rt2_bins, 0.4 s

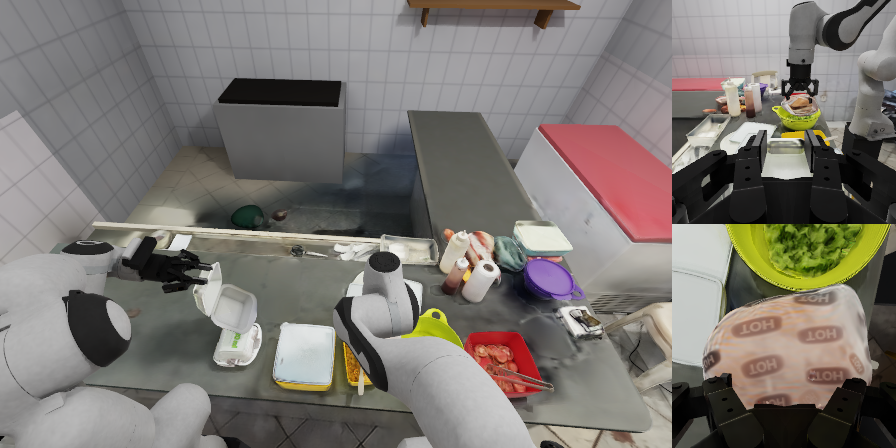R 346 -158 215, 2 -3 -100, -100 -9 -2, 71. L 391 336 370, 2 -98 -18, -100 -2 -1, 34. Camera -60 -70 1072, 69 5 -72, 7 -100 0

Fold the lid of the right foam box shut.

0 124 174 128 129 129 121 41 104 158 102 95 128 128 155
